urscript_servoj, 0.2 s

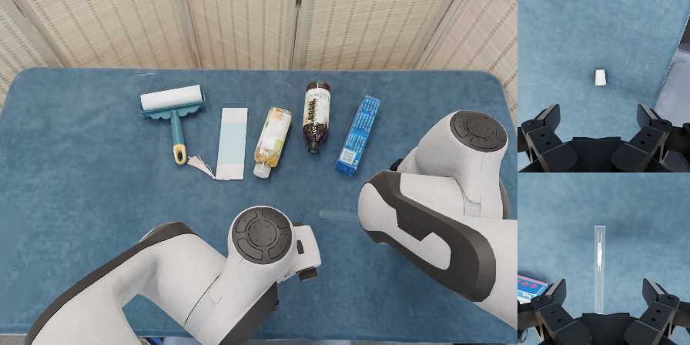R joints -1 3 -1 -145 1 148 45, 463 -271 129, 1 0 -100, -100 5 -1, 85. L joints -8 -5 -32 -154 -5 151 -6, 321 -6 123, 0 0 -100, -96 -27 0, 85. Camera 222 -7 858, 39 2 -92, 4 -100 0
servoj([-0.0220, 0.0491, -0.0213, -2.5232, 0.0122, 2.5773, 0.7799]) # right
rq_move(0) # right
servoj([-0.1349, -0.0878, -0.5510, -2.6960, -0.0883, 2.6270, -0.1024]) # left
rq_move(0) # left

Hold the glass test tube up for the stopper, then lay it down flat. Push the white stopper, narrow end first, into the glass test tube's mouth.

servoj([-0.0258, 0.1172, -0.0253, -2.4945, 0.0122, 2.6077, 0.7893]) # right
servoj([-0.1218, 0.0183, -0.5595, -2.6625, 0.0142, 2.6744, -0.2072]) # left
